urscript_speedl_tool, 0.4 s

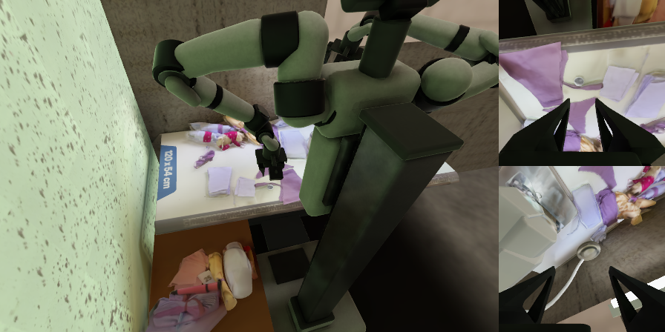R 312 388 874, -10 96 26, -88 -21 42, 89. L 74 661 635, -1 100 1, -99 -1 -11, 42. Camera 741, 0 70 71, 100 0 0

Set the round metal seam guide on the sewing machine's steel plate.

speedl(in_tool([0.000, 0.000, 0.000, 0.00, 0.00, 0.00]), a=5) # right
rq_move(3) # right
speedl(in_tool([0.014, -0.005, 0.041, 0.01, 0.03, 0.03]), a=5) # left
rq_move(138) # left
